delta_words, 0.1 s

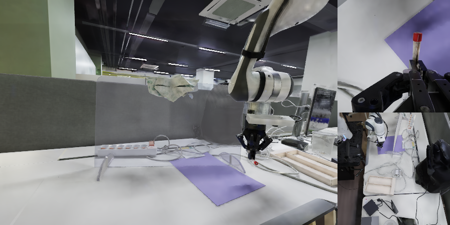R 350 223 539, 1 100 -3, -98 1 19, 7. Camera 330, 1 12 99, 100 -5 0

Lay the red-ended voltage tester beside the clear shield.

R left 40 up 3 near 21 tipaway 1 cw 1 close 7
